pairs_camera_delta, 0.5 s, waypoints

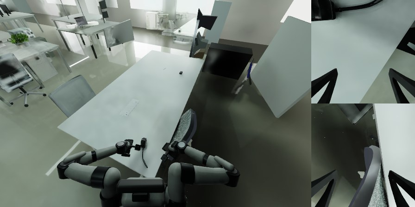R 123 422 1008, 0 70 71, -76 -47 46, 89. L -228 398 1028, 0 63 78, -10 77 -63, 89. Camera 1141, 0 -70 -72

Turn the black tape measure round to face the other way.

R: position x=+2 y=+0 z=+0 | L: position x=+70 y=-45 z=+43 rotation rx=+11.5 ry=+19.2 rz=+20.2 grip=-1
